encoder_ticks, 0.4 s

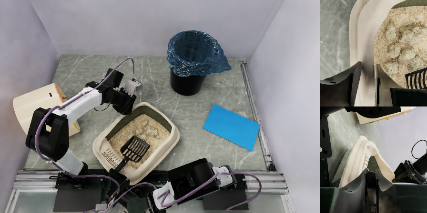R joints 109 124 51 70 55 -68, 10 164 115, 59 80 -3, 28 -17 94, 11. L joints -24 92 64 -36 21 17, 296 114 113, 23 -51 -83, -74 -65 19, 22. Camera -182 -1 965, 51 -3 -86, -1 -100 3
3283,3463,2634,2847,2670,1270,11,1775,3094,2777,1640,2290,2243,22

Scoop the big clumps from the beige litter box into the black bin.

3268,3324,2649,2667,2648,1401,0,1775,3097,2765,1641,2277,2246,12
